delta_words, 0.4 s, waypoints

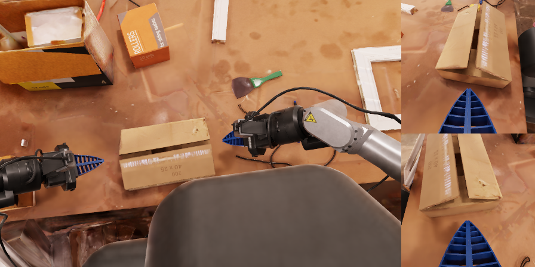R 80 826 181, -73 68 -3, -6 -2 100, 0. L -287 803 112, 76 60 25, 31 1 -95, 0. Camera 906, 0 97 24, 100 0 0

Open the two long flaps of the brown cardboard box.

R left 10 away 4 tipnear 1 cw 3 tipleft 3 L right 9 down 14 near 8 tipnear 1 cw 5 tipleft 1
